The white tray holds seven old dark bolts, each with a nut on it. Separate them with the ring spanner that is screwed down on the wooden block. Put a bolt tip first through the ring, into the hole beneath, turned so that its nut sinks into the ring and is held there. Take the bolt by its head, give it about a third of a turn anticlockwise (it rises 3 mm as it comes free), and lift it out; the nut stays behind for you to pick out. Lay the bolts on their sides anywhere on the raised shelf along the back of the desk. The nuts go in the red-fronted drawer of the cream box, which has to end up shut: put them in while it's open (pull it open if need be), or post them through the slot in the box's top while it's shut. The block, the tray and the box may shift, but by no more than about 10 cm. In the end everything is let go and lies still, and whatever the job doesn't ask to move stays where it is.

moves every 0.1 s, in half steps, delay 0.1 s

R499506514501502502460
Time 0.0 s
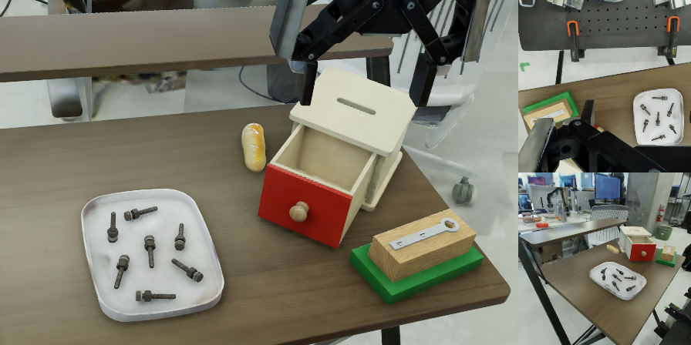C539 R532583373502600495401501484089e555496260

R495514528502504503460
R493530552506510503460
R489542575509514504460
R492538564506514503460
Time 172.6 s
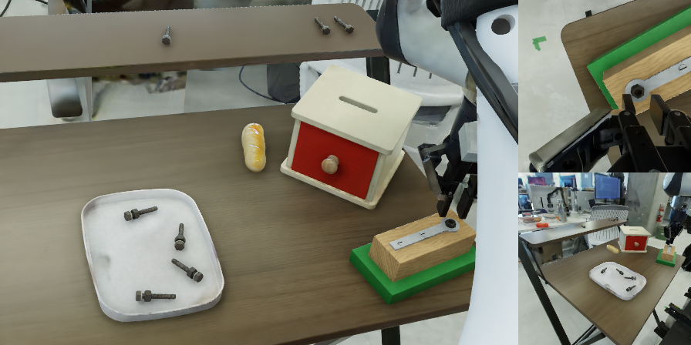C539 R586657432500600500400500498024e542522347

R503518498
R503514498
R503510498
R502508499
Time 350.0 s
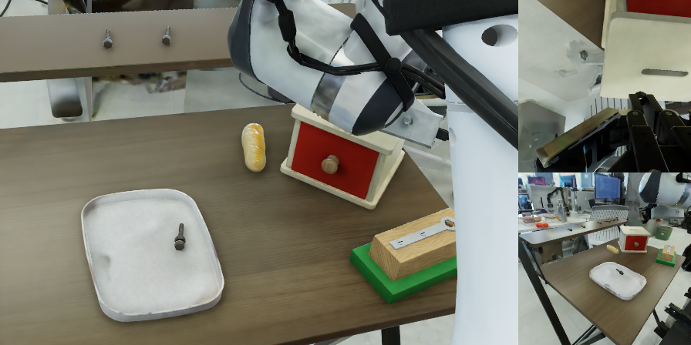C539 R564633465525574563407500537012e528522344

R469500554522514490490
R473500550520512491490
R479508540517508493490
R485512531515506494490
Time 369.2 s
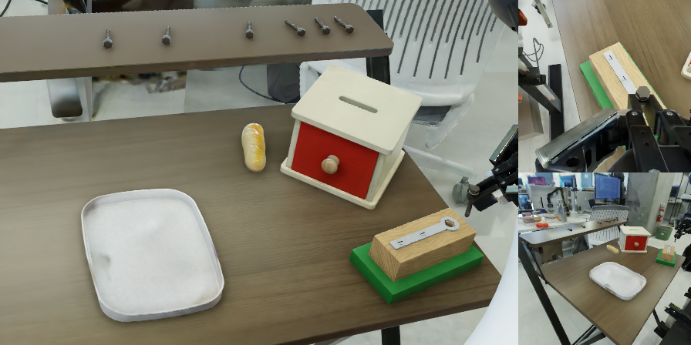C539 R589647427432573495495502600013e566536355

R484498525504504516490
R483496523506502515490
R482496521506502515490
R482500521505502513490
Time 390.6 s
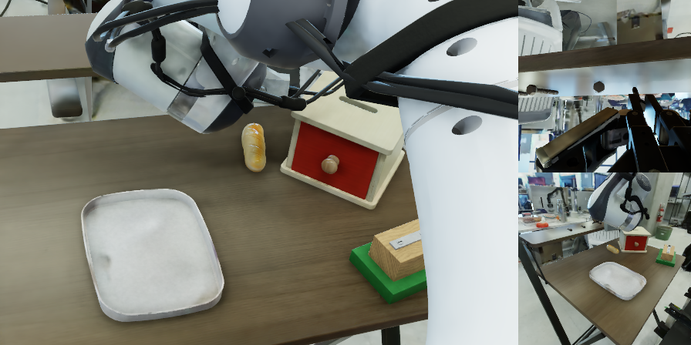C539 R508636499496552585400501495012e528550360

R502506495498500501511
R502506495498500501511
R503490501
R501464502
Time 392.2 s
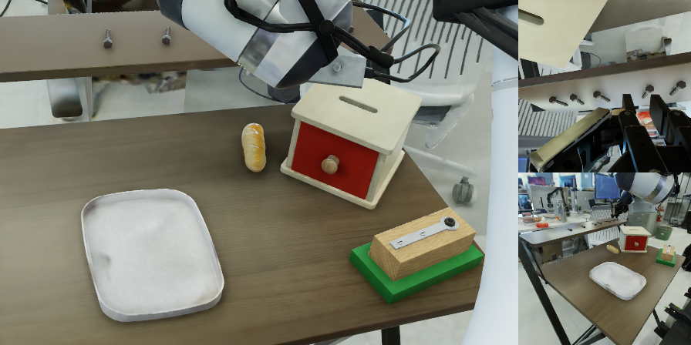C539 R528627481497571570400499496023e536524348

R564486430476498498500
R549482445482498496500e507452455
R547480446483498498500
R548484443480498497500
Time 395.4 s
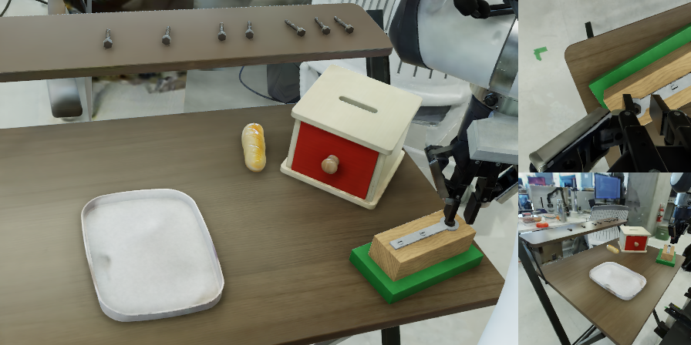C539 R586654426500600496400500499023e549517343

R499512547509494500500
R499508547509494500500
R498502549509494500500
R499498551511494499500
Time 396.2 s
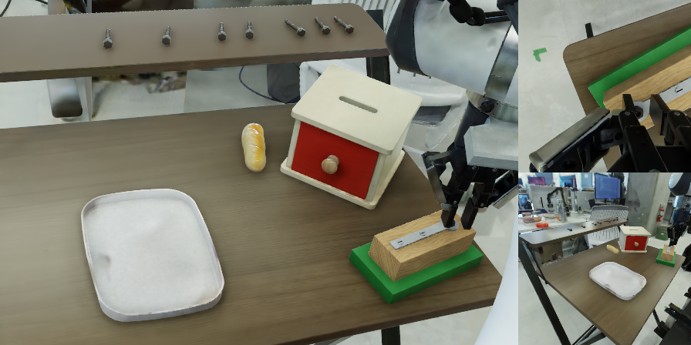C539 R586656428500600496400500498023e549518344

R501500530506498499500
R500502516
R501502506
hold
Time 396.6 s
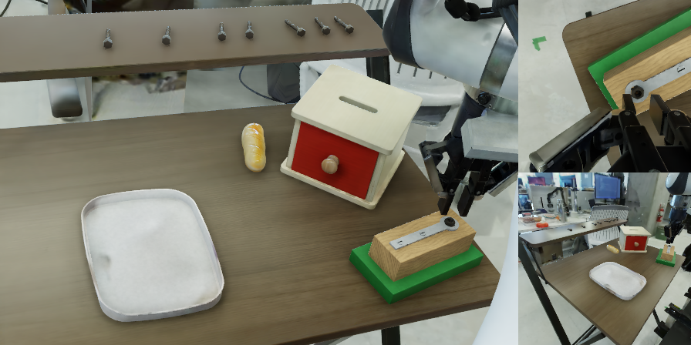C539 R586656432500600499400500496023e549520345

hold
R500498496
R498498497
R498498497
R498498497
R498498497
R498498497
R498498497
R498500497
R498504497
R499508498
R499512498
R501514497
R501518497
R502518499
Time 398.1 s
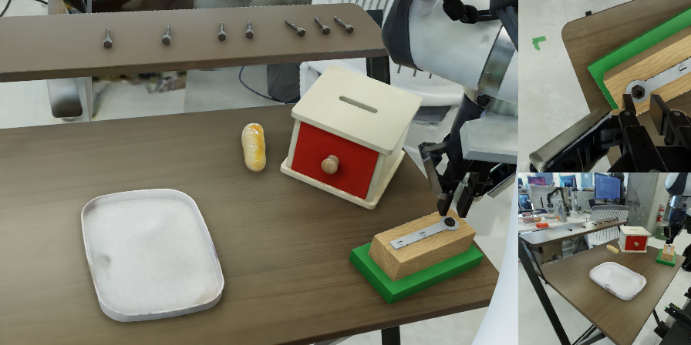C539 R586657432500600499400500497023e549520346

R502520499
R502516499
R503512501
R501508502
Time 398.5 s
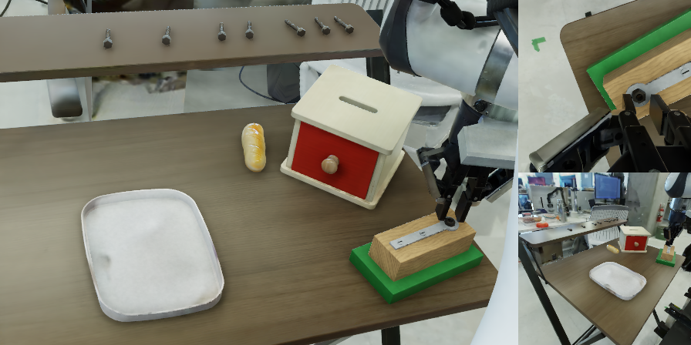C539 R586658432500600499400500497023e549521347

R501506502
R501506502
R501506502
R503506501
R503506501
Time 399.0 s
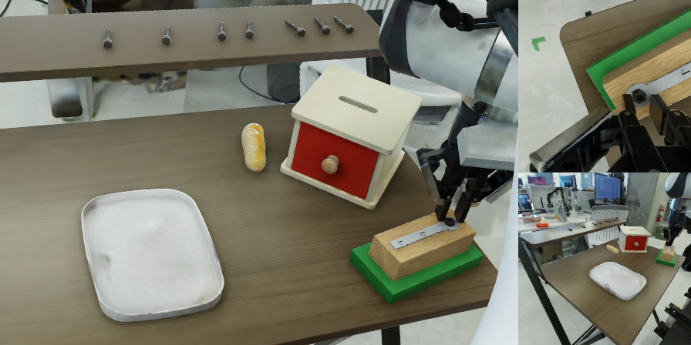C539 R586659432500600499400500497023e549521347

hold
hold
hold
hold
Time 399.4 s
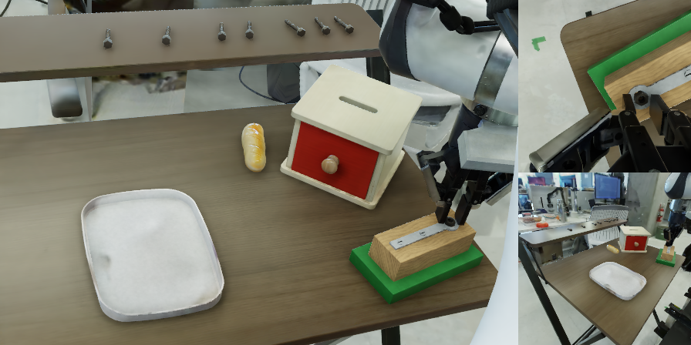C539 R586659432500600499400500496023e549521347

R498498501500500500477
R498498501500500500477
R500500500500500500480
R500500500500500500489
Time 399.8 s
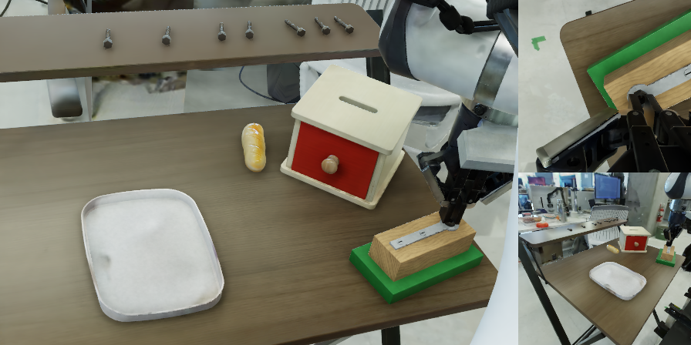C539 R586659432500600500400500496011e549521347

R500500500500500500489
R500500500500500500489
R500486500
R500472500
R497446506507504501490
R492422511514508501490
R477400533530516499490
R463394544539522501490
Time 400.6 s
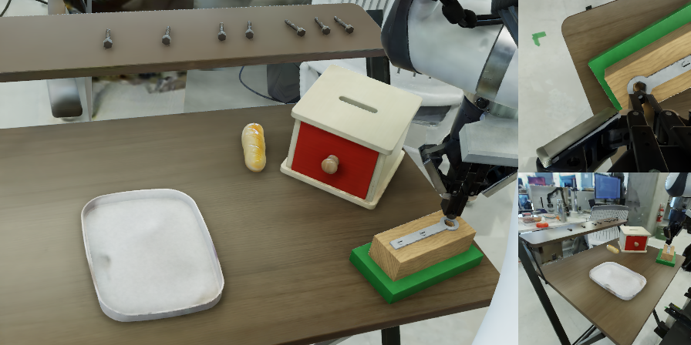C539 R586655435500600504400500497011e549520345

R445408545543526499490
R435426544545528498490
R447454523530522499490
R448464525531522498490
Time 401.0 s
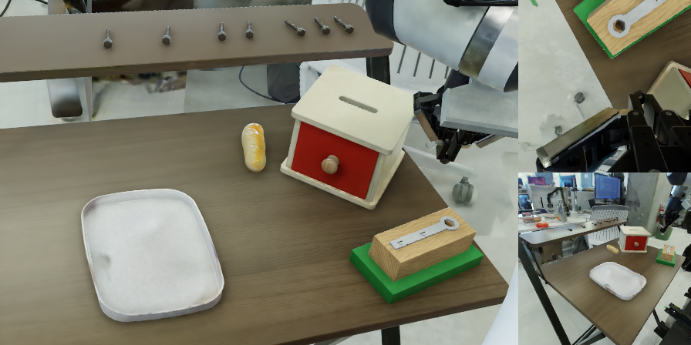C539 R581642446503596526400501509011e547514340

R453464535535524496490
R449462547541528495490
R441462554544528493490
R436470561543530492490
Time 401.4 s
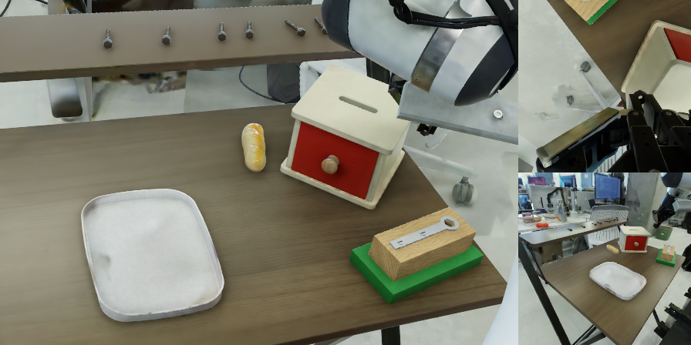C539 R574636454511588547402501522011e541514340

R437478568544530489490
R457490550529522490490
R459494558530520488490
R467492567530520488490
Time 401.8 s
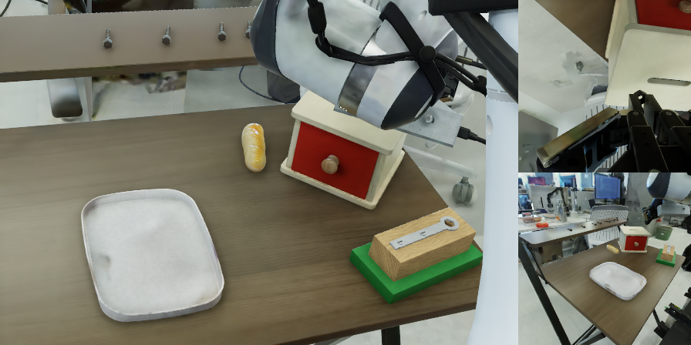C539 R565634461521577560406500533011e532519342

R472490564526518490490
R467498564524516489490
R470500561522512490490
R473500554520510491490
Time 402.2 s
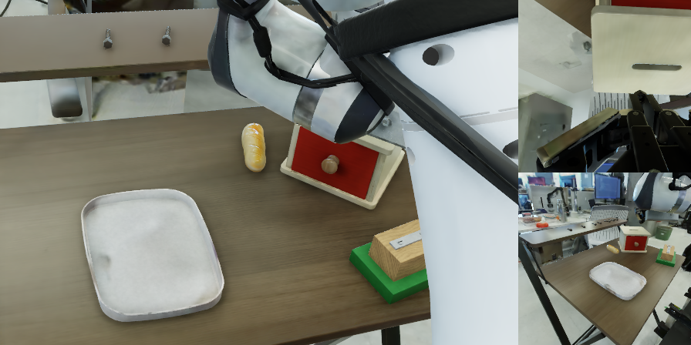C539 R561633467529570565409500540011e523526345

R479508544517508493490
R487512535514506492490
R491512528510506494490
R492510523509504495490
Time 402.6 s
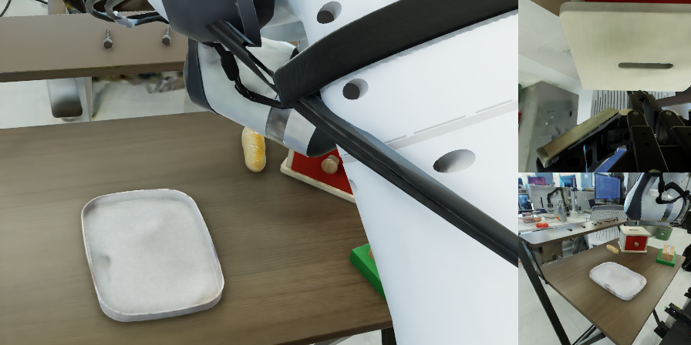C539 R559637472535564569410501544011e515535348

R490508519506502499490
R487508517
R487508514
R487506514
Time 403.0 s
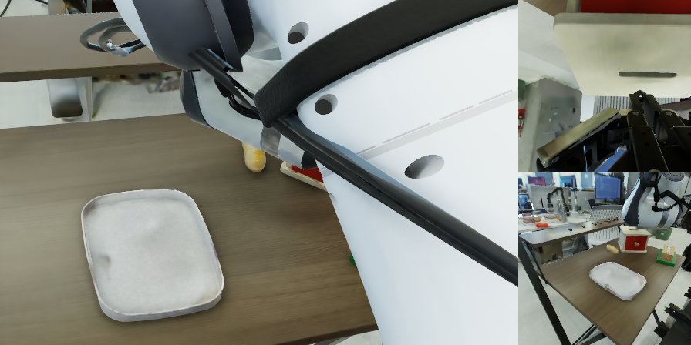C539 R560639472536563569411501545011e513538349

R486502512
R486498512
R486496512
R488494511
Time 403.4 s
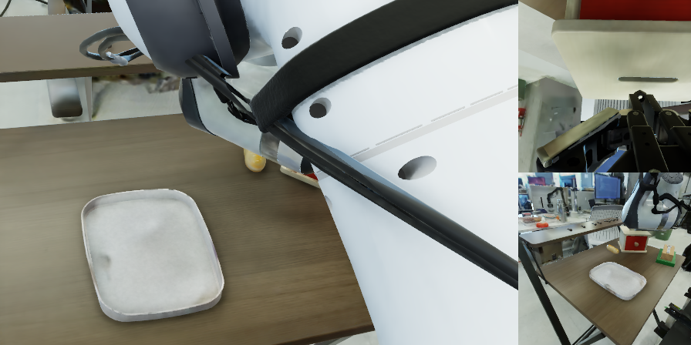C539 R560640473536562569411502545011e513540350

R488494511
R490496510
R492498507
R496500505
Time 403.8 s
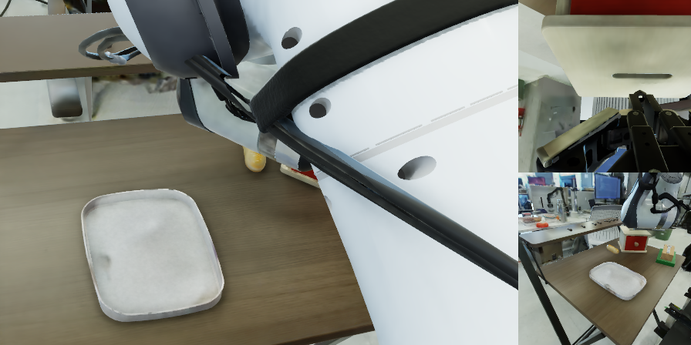C539 R558639474536562570411500546011e513540350

hold
hold
hold
hold
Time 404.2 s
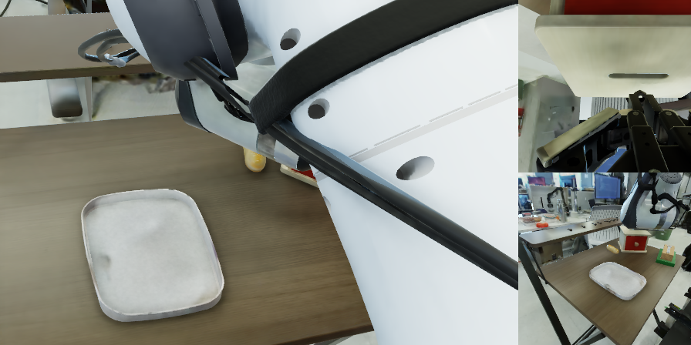C539 R558640474535562570411500545011e513540350

R502504499
R502508499
R503512498
R502514499
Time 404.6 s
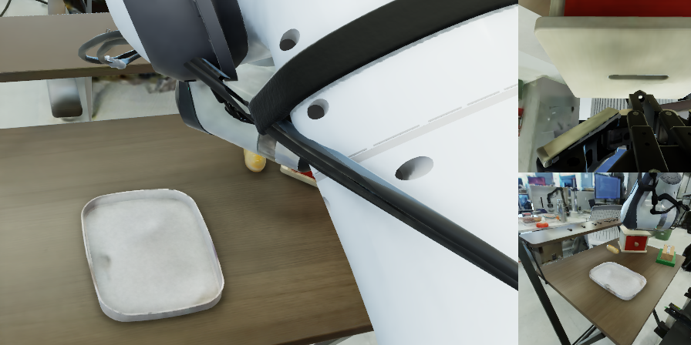C539 R558640474535562570411500545011e513540350

R500514500
R500514500
R499514503
R499514503
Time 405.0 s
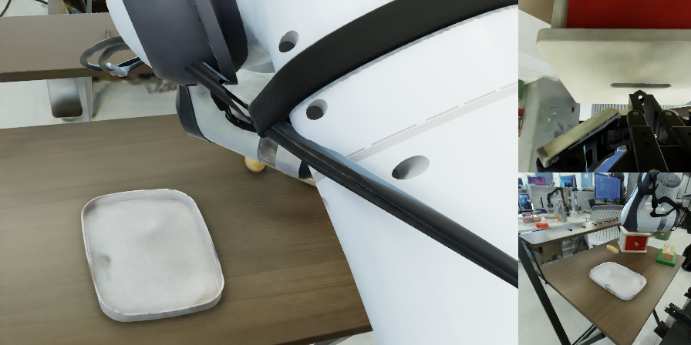C539 R558642474536562570411500545011e513541351

R499510503
R499506503
hold
hold
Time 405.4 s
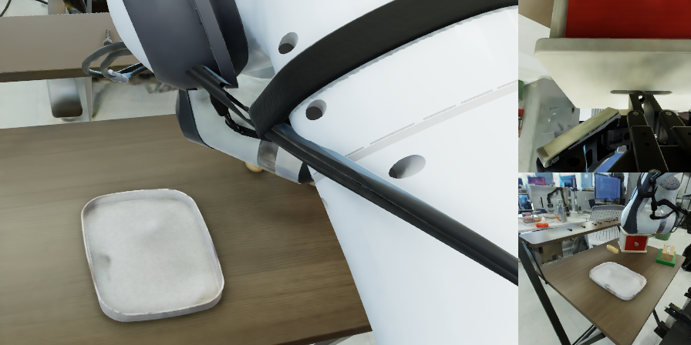C539 R558644474536562570411500545011e513542351

hold
R500500500500500500514
R502500499500500500511
R502500499500500500511
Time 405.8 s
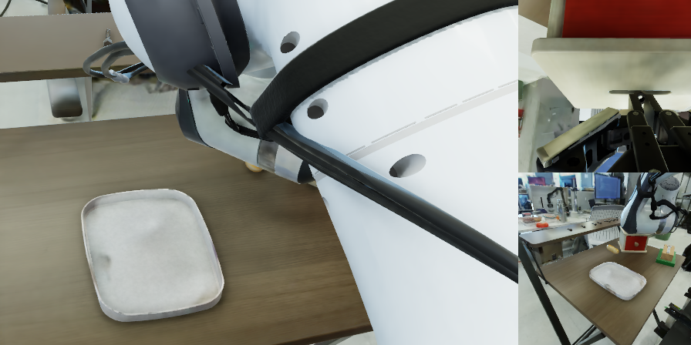C539 R558644474536562570411500545015e514543351

R499500498
hold
hold
hold
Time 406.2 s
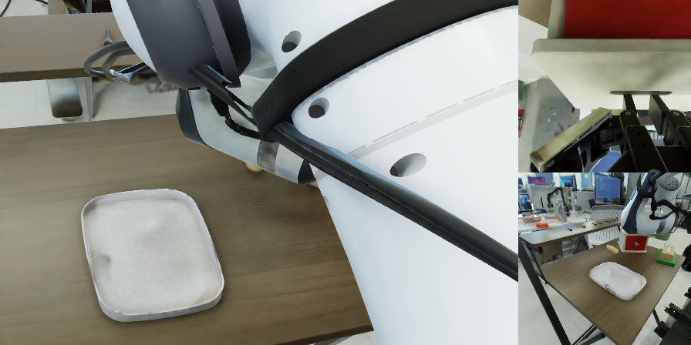C539 R558644474536562570411500545022e514543351

hold
R498486497
R496472493
R495454487496500500540
R493436479490500503540
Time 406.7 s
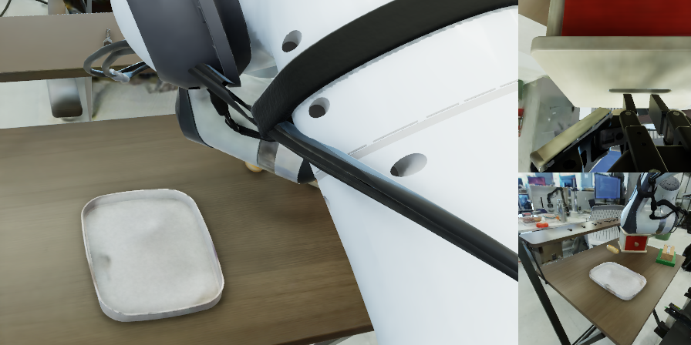C539 R558643475536561571411500545023e513542351

R492430457478500510540
R489430435468500516540
R490436414461500520540
R491444402458500524537
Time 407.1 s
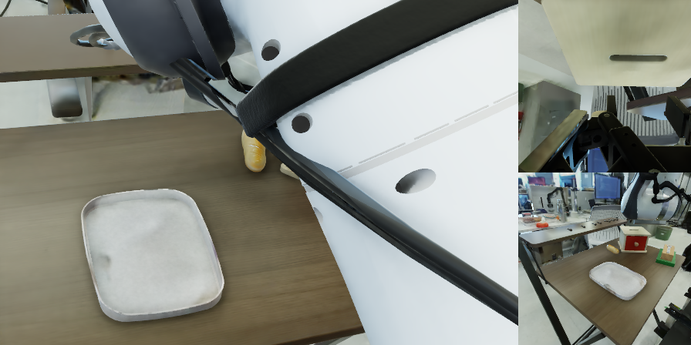C539 R558633474534567566411501545057e510536346

R492462404463500521528
R491478415470500517519
R490488430477498513510
R492494440481498511500
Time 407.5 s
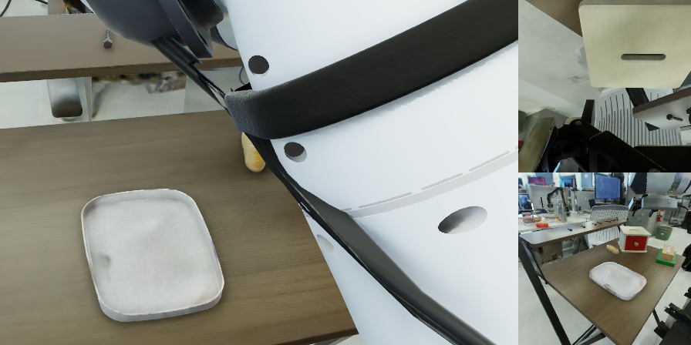C539 R558626465529578556411501545089e508526337

R490496453486498508500
R489490456486500508500
R488484454484500509500
R486484459487500510500e509464467
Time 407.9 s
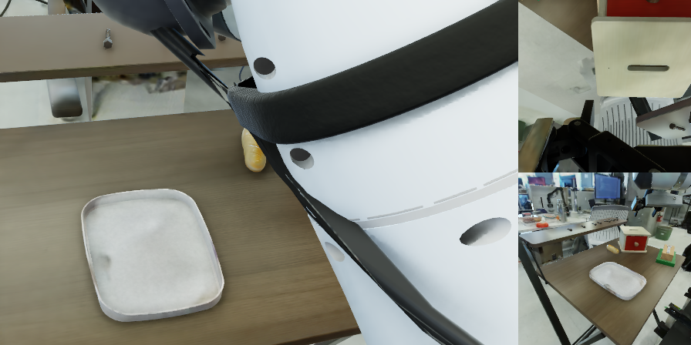C539 R559626461527581551411502545089e508523334

R488486466492500509500e512466473
R489490472493500508500
R488494475493500508500
R487494477495500507500
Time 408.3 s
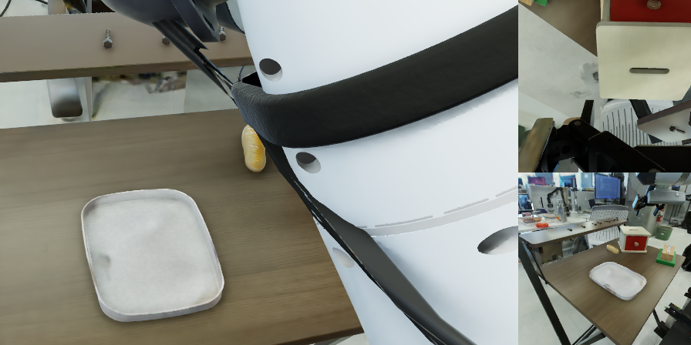C539 R558625459526583549410502545089e508521332

R488494479495500507500
R490494483497502506500
R492494486
R496496493
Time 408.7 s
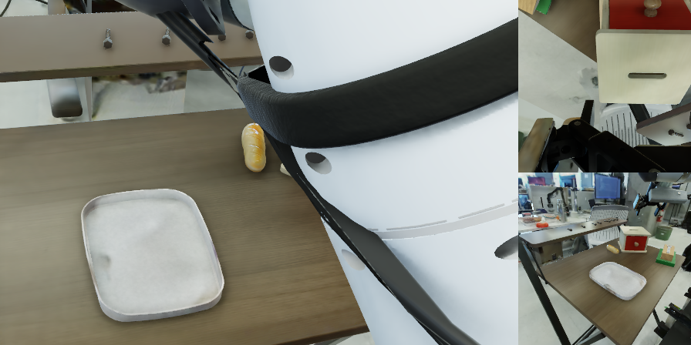C539 R557625457524585548411501545089e509520331

hold
hold
R502502503
R502502503
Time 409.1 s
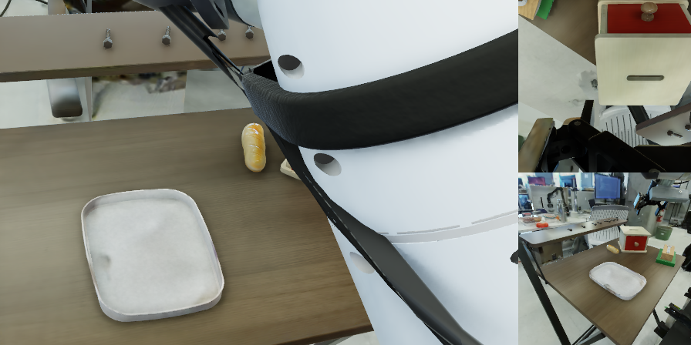C539 R557624456523585547411500545089e509518330

R502500503
R502500503
R502500503
R502500503
R502500503
R502500503
R502500503
R502500503
R502500503
R502500503
R502500503
R500500504
R500500504
R500500504
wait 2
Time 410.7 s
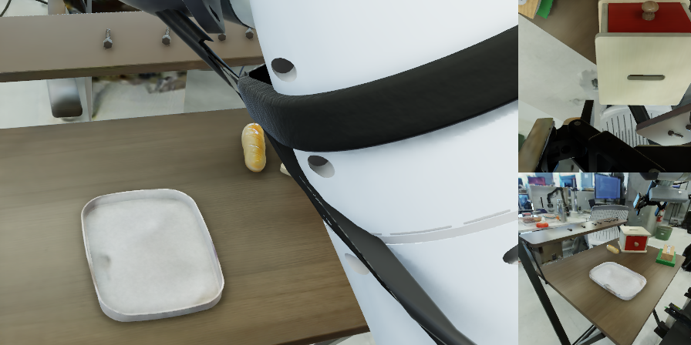C539 R557624456524585547411500545089e509519330

done
